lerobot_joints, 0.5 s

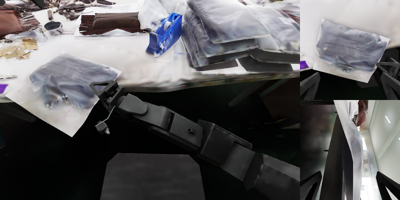R joints -24 6 64 -105 64 20 6, 435 202 13, 43 90 -1, 1 1 100, 87. L joints 130 -59 -115 106 109 35 -87, 527 319 239, 14 -3 -99, -14 -99 1, 99. Torso joints 160. Base. Camera 218 23 337, 52 1 -86, 2 -100 0
{"right_j1.pos": -24.0, "right_j2.pos": 5.8, "right_j3.pos": 64.0, "right_j4.pos": -105.0, "right_j5.pos": 64.0, "right_j6.pos": 19.9, "right_j7.pos": 6.3, "right_grip.pos": 87, "left_j1.pos": 129.8, "left_j2.pos": -58.6, "left_j3.pos": -115.0, "left_j4.pos": 105.6, "left_j5.pos": 109.1, "left_j6.pos": 35.0, "left_j7.pos": -86.6, "left_grip.pos": 99, "t1.pos": 160.0, "forward.pos": 0.0, "left.pos": 0.0, "turn_left.pos": 0.0}

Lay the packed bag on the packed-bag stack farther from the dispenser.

{"right_j1.pos": -25.2, "right_j2.pos": 3.1, "right_j3.pos": 64.0, "right_j4.pos": -101.7, "right_j5.pos": 64.0, "right_j6.pos": 20.0, "right_j7.pos": 6.1, "right_grip.pos": 85, "left_j1.pos": 129.8, "left_j2.pos": -58.6, "left_j3.pos": -115.0, "left_j4.pos": 105.6, "left_j5.pos": 109.1, "left_j6.pos": 35.0, "left_j7.pos": -86.6, "left_grip.pos": 99, "t1.pos": 160.0, "forward.pos": 0.0, "left.pos": 0.0, "turn_left.pos": 0.0}
